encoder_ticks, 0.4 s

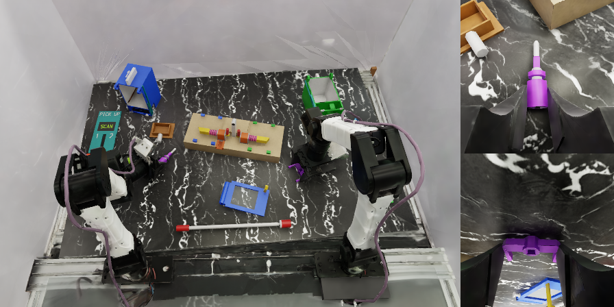R joints 12 109 66 -47 0 84, 308 -205 14, 0 0 -100, -95 -31 0, 62. L joints 14 108 25 52 49 25, 359 271 18, 72 -60 -33, -64 -77 0, 21. Camera -184 18 967, 51 1 -86, -2 -100 -3
2181,3287,2799,1509,2048,3001,62,2204,3273,2328,2637,2610,2331,21

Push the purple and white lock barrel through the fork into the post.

2196,3231,2822,1458,2065,2973,49,2191,3132,2320,2513,2616,2353,8
